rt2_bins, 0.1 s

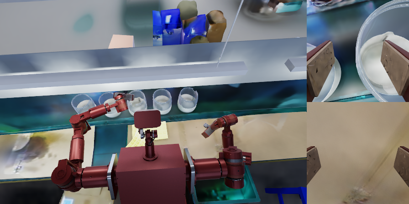R 338 -427 104, 25 -1 -97, 59 -79 16, 74. L 645 170 200, 62 -5 -78, -18 -98 -8, 46. Camera -180 -13 1280, 57 -2 -82, -6 -100 -2

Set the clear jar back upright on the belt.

0 128 128 128 128 128 128 0 126 128 132 128 128 128 43
